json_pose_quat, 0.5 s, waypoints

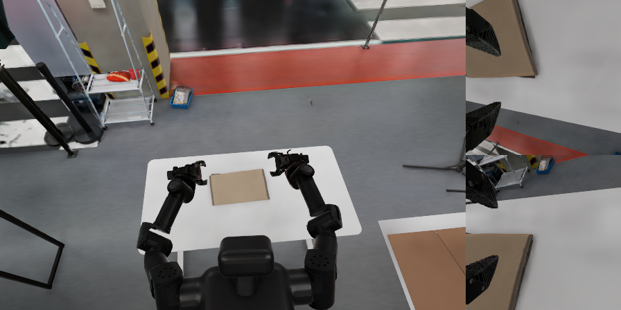R 673 -213 131, 41 36 -84, -89 -5 -46, 73. L 653 142 131, 44 -38 -81, 89 4 46, 73. Camera -103 33 1392, 57 -3 -82, -8 -100 -1
{"right": {"position": [0.673, -0.213, 0.131], "rotation": [0.284, -0.722, 0.630, -0.039], "gripper": 0.073}, "left": {"position": [0.653, 0.142, 0.131], "rotation": [0.303, 0.692, 0.655, 0.030], "gripper": 0.073}}

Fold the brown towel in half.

{"right": {"position": [0.659, -0.226, 0.140], "rotation": [0.283, -0.723, 0.629, -0.034], "gripper": 0.094}, "left": {"position": [0.639, 0.157, 0.140], "rotation": [0.304, 0.691, 0.656, 0.028], "gripper": 0.094}}
